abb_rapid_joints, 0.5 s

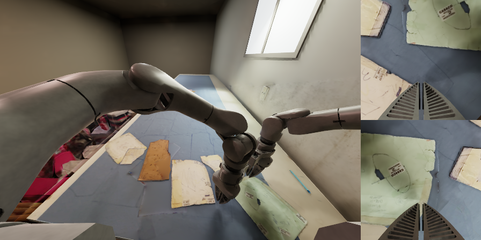R joints 55 -73 -155 -112 -1 -1 58, 264 -361 40, -1 1 -100, 85 52 0, 6. L joints -29 -14 117 -85 -159 46 47, 140 -159 38, 0 0 -100, -85 -52 -1, 5. Base. Camera -120 25 611, 87 0 -50, 0 -100 0
T_ROB_R: MoveAbsJ [54.8,-73.1,-154.5,-111.5,-0.6,-1.3,57.8], vmax, fine, tool0;
T_ROB_R: g_MoveTo 5.6;
T_ROB_L: MoveAbsJ [-29.4,-14.0,117.3,-85.4,-159.3,46.0,47.5], vmax, fine, tool0;
T_ROB_L: g_MoveTo 5.5;
Set_base [0.0,0.0,0.0];

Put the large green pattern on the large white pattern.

T_ROB_R: MoveAbsJ [57.3,-72.8,-157.9,-109.9,-1.5,2.3,56.6], vmax, fine, tool0;
T_ROB_R: g_MoveTo 5.5;
T_ROB_L: MoveAbsJ [-29.0,-16.2,117.1,-82.7,-161.3,45.5,48.4], vmax, fine, tool0;
T_ROB_L: g_MoveTo 5.0;
